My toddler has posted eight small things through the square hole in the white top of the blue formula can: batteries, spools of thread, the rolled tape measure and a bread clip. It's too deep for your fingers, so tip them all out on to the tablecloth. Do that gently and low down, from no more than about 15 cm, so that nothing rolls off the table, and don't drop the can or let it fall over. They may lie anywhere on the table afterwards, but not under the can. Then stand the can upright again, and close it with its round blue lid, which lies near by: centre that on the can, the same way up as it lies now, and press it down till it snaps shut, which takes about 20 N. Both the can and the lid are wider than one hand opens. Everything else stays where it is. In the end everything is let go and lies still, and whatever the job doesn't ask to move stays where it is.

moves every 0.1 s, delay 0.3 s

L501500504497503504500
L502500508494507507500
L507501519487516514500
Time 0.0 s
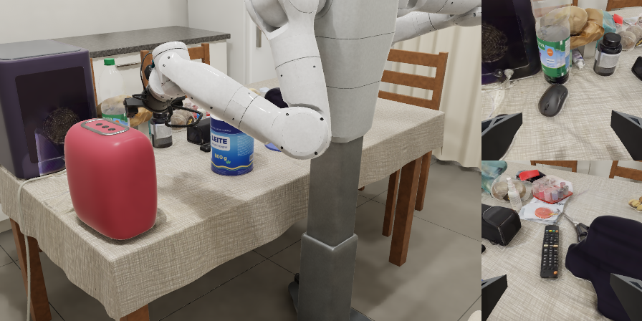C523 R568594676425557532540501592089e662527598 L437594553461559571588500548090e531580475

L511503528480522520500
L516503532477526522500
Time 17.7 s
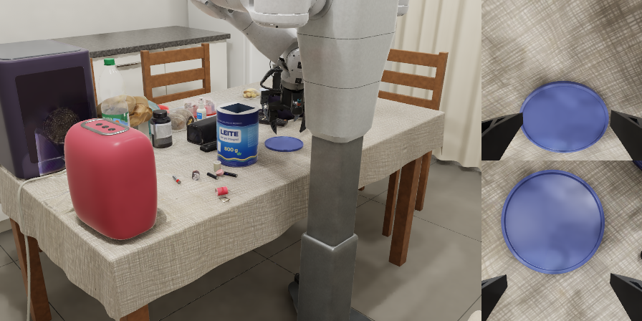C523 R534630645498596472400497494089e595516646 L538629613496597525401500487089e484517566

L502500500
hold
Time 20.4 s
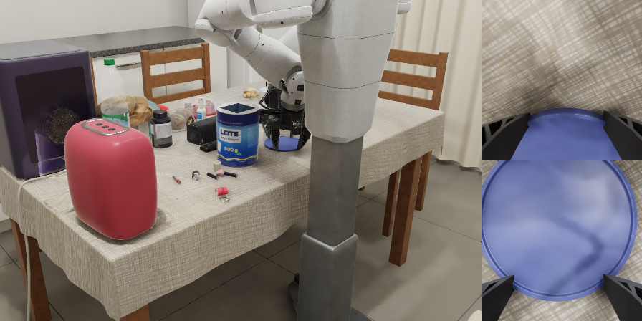C523 R534644644503597475401500486074e585524645 L538645616496596526401500486074e486534565

R500494496499500500494 L500493501501500500493e495503496
R499489496 L499487503e492500496
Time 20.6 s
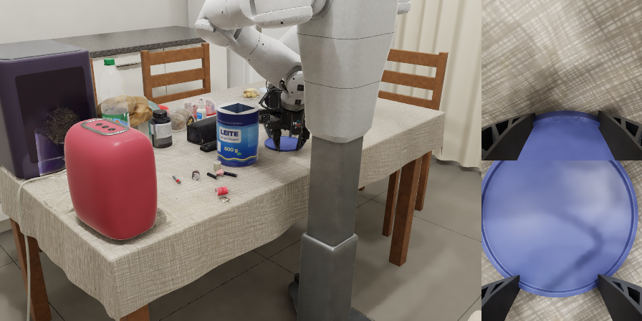C523 R534644645503597476401500487064e585524645 L538645615496597525401500487064e486534565

R499475497 L499473505
R498464498 L498461505
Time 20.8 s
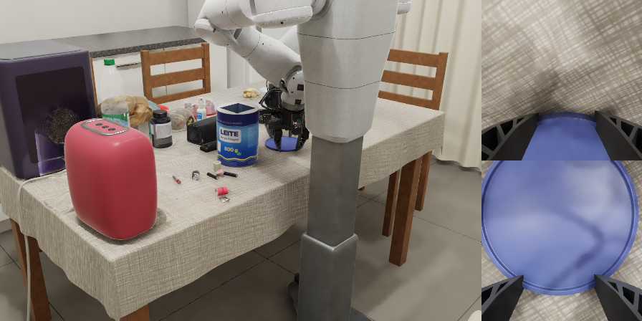C523 R534644645503597475401500487059e586524645 L538644614496597525401500487059e485534564

R497453499499502501500 L495450506502501500500
R497447498499503501500 L494444506502503500500
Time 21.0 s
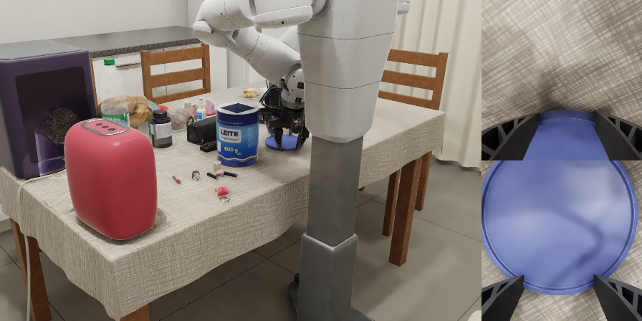C523 R535641644504597475401501486058e587522645 L539642613497597524401500487058e484534564

R496445498500505501500 L490441506502504501500
R495445497500506501500 L489442504502506501500e479471487
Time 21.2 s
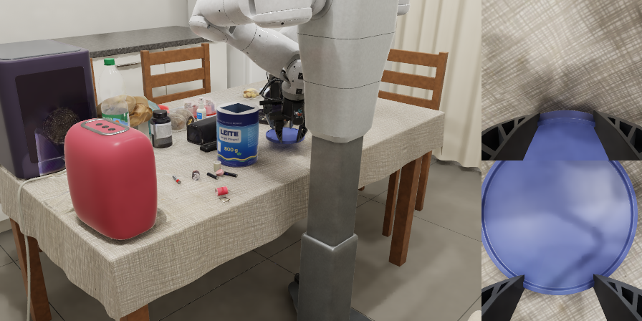C523 R535636644504597475401501486058e589519646 L539636613497597524401500487058e482531563

R494446494500509502500 L485443502503508501500e476473481
R492447492500511502500 L483444500503509500500
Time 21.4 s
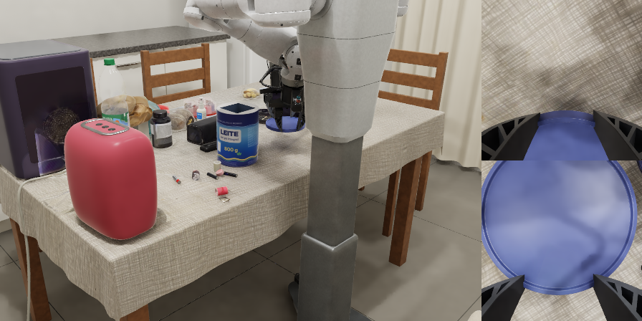C523 R535626643504597474401501489058e593514646 L538626613498597524401501490057e479524562

R488452486500513502500 L476448495503512500500
R484456483500514502500 L470452492503514500500
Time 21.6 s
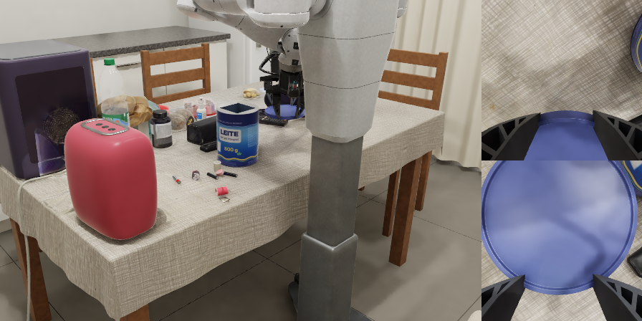C523 R535615643503597474400502493057e598509646 L537615612499597523400500495056e475518560

R477465476500514502500 L463462487503514500500
R472472472500515502500 L458470484503514500500e467491447
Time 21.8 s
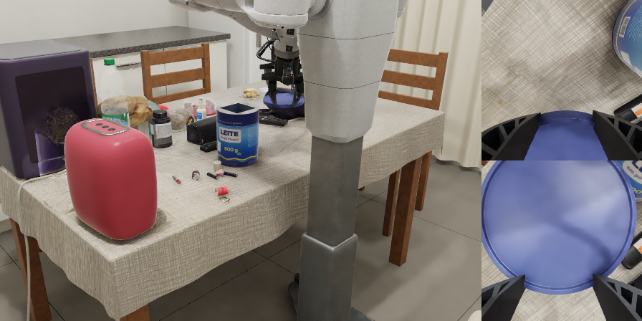C523 R534602641500597475400502505057e603504644 L532603610501597523400500505056e469511554

R466483467500512502500 L455481479502511499500e469501442
R463489466500509502500 L456488477502508499500
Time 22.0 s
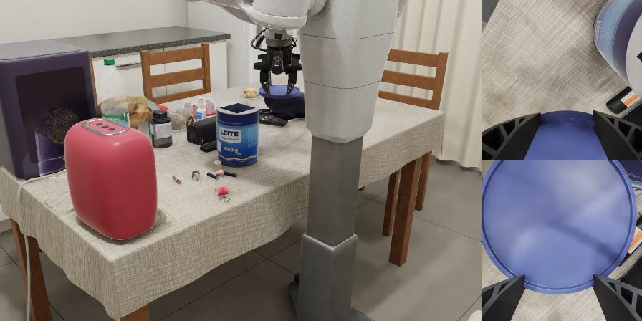C523 R531595637497597475401501516057e604501644 L526595607504597523401500517056e463506546

R460496464499506501500 L456495474502506499500
R459499464499505501500 L457498473502505499500
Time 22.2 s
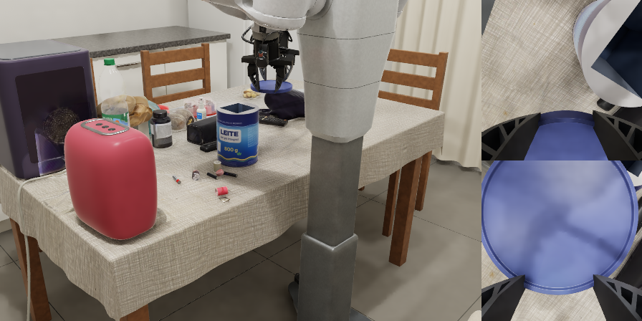C523 R526590632494597476404501527057e602499643 L517591602506597523404499528056e457505536

R461501467 L462500475502502499500e492499446
R464502470 L468501478e498487455
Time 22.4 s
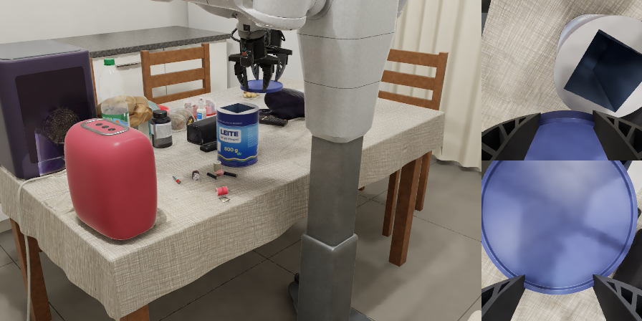C523 R519589625492597476406501534057e597498644 L508589596508597522406500534056e452506524

R473501479500500501500 L477499486
R481499486 L485498493
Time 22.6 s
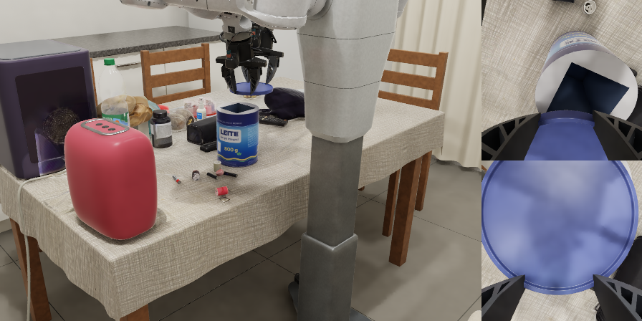C523 R513590620492597476407501537057e591498644 L501590591509597522407500538056e449508515

R490498493 L494497500
R494497496 L498497503e501492498
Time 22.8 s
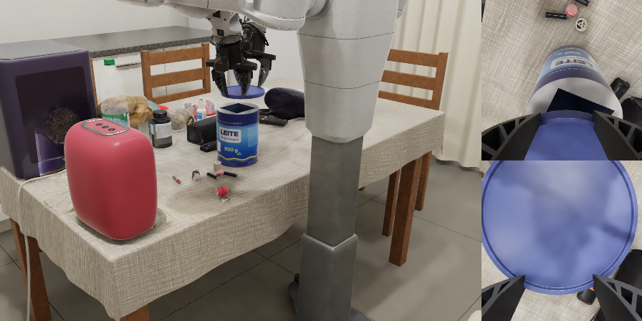C523 R506591614492597476407501538057e583499643 L494591585510597522407501538056e449506505

R496497497 L500497504e501491501
R496497497 L500496505
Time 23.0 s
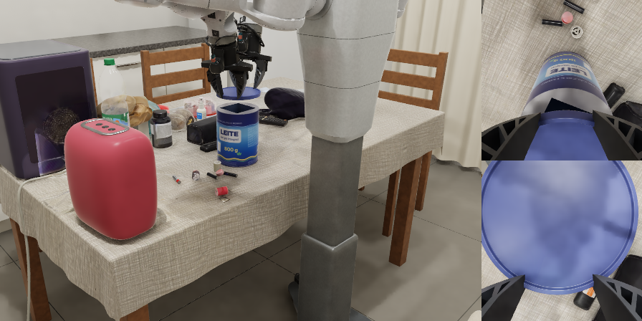C523 R503591612492597476407501538057e580499642 L491591583509597522407500537056e449506501

R496497498 L501497505
R497497498 L501497505
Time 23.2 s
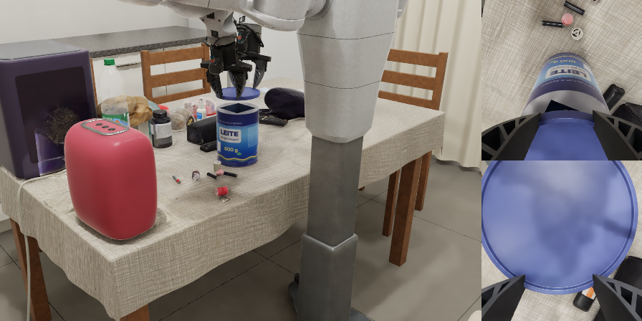C523 R503591612492597476407501538057e579499642 L491591583510597522407501537056e449505501

R497497498 L501497505
R497497497 L501497505
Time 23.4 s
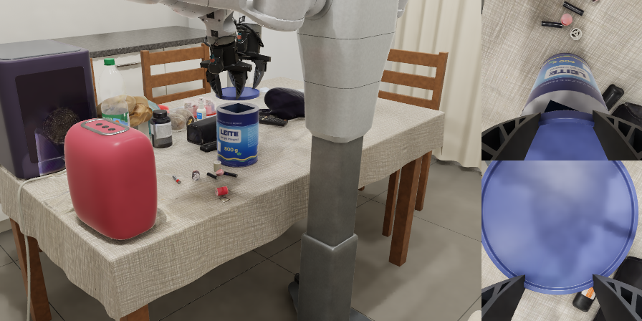C523 R503591612491597476407501538057e579499642 L491591583509597522407501537056e449504501

R497497498 L501497504
R497497498 L501497504
R497497497 L501498504
R497497497 L501498504
R497497497 L501498504
R497497497 L502498504
R498502498 L502502504
R498507498 L502507505
R498515498 L503515504
R498520497 L502520504e501494511
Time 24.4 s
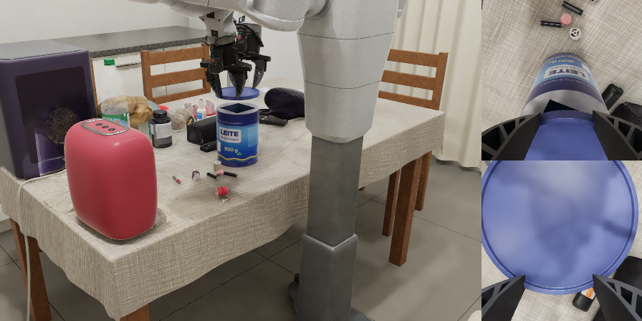C523 R503591612491597476408501538057e579499642 L491591583509597522407500537056e449504501

R499517496 L503517503e502488512
R498510496 L501508504
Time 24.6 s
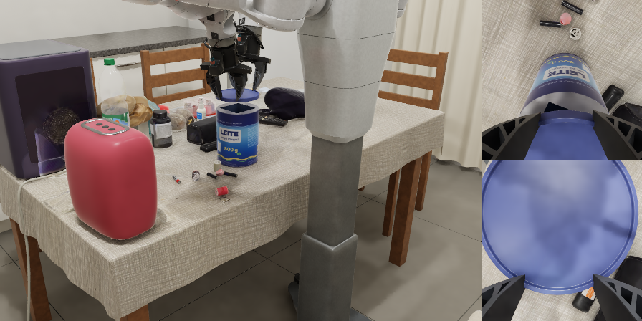C523 R503593612491597477408501538057e579500642 L491592583509597522407500537056e449505501

R497505498 L501504505
R497504498 L501503505
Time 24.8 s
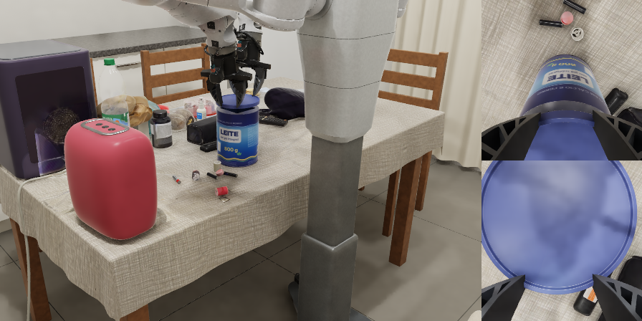C523 R503597612491597477408501538057e578502642 L491597583509597523407500537056e449505503

R497502497 L502501504e503488506
R498500497 L502499504e503487506
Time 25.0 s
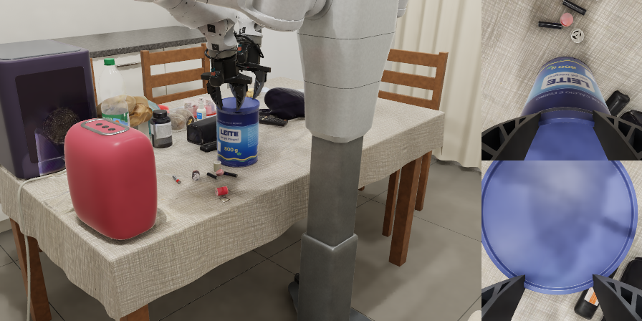C523 R503599612491597476408501538057e578503643 L491600583509597522407500537056e449503505

R497499497 L501496504
R497499497 L501497504
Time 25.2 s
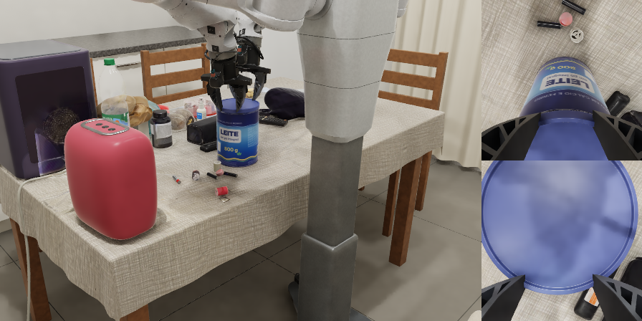C523 R503601612491597476408501538057e577504643 L491601583509597522407500537056e449502506

R498499497 L502498504
R498499497 L502498504
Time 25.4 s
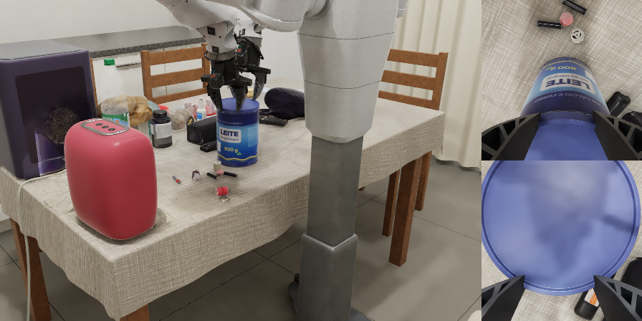C523 R503601612491597476408501538057e577504643 L491601583509597522407500537056e450500507

R498499497 L502498504
R498499497 L502498504
